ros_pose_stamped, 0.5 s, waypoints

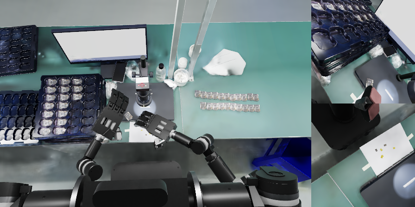R 334 -70 134, -37 74 -55, 86 5 -51, 117, tips -36 85 168, 67 209 226, 63 237 201, 62 256 169. L 427 153 242, 23 -68 -70, -96 -29 -4, 118, tips -31 -92 165, 54 -217 211, 51 -244 186, 49 -262 153. Camera 60 -48 1466, 34 -2 -94, -4 -100 1
right_pose: {position: {x: 0.3343, y: -0.0697, z: 0.1339}, orientation: {x: -0.683, y: -0.558, z: -0.103, w: 0.461}}
right_gripper: {position: 0.1170}
right_thumb: {thumb_x: -0.0358, thumb_y: 0.0847, thumb_z: 0.1676}
right_index: {index_x: 0.0665, index_y: 0.2089, index_z: 0.2256}
right_middle: {middle_x: 0.0632, middle_y: 0.2365, middle_z: 0.2009}
right_ring: {ring_x: 0.0618, ring_y: 0.2558, ring_z: 0.1689}
left_pose: {position: {x: 0.4267, y: 0.1535, z: 0.2417}, orientation: {x: 0.734, y: -0.556, z: 0.322, w: 0.217}}
left_gripper: {position: 0.1176}
left_thumb: {thumb_x: -0.0309, thumb_y: -0.0921, thumb_z: 0.1647}
left_index: {index_x: 0.0536, index_y: -0.2169, index_z: 0.2108}
left_middle: {middle_x: 0.0510, middle_y: -0.2440, middle_z: 0.1858}
left_ring: {ring_x: 0.0489, ring_y: -0.2617, ring_z: 0.1532}

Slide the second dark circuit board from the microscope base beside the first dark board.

right_pose: {position: {x: 0.3324, y: -0.0633, z: 0.1290}, orientation: {x: -0.690, y: -0.547, z: -0.116, w: 0.459}}
right_thumb: {thumb_x: -0.0352, thumb_y: 0.0851, thumb_z: 0.1673}
right_index: {index_x: 0.0663, index_y: 0.2088, index_z: 0.2255}
right_middle: {middle_x: 0.0629, middle_y: 0.2365, middle_z: 0.2009}
right_ring: {ring_x: 0.0616, ring_y: 0.2557, ring_z: 0.1688}
left_pose: {position: {x: 0.4256, y: 0.1584, z: 0.2503}, orientation: {x: 0.733, y: -0.558, z: 0.322, w: 0.218}}
left_gripper: {position: 0.1174}
left_thumb: {thumb_x: -0.0302, thumb_y: -0.0927, thumb_z: 0.1642}
